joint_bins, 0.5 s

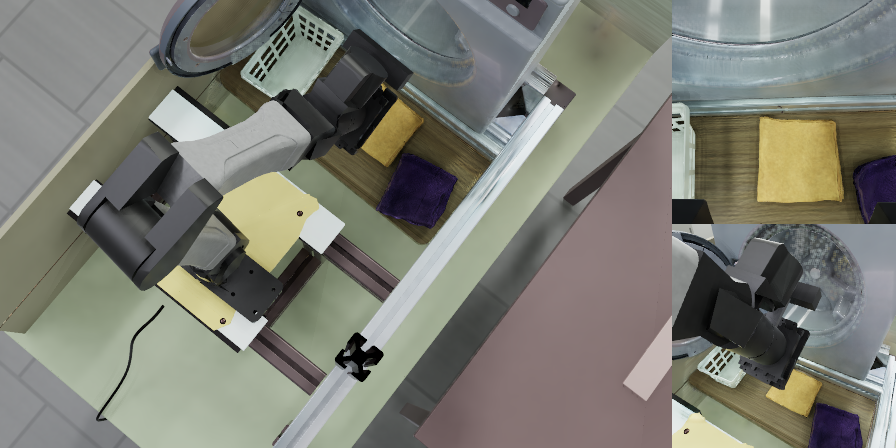R joints -7 78 32 -11 -3 -3, 274 -27 107, 55 -2 -84, -4 -100 0, 34. Camera -15 -230 1259, 14 11 -98, 62 -78 0

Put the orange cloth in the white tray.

150 182 135 176 141 146 121
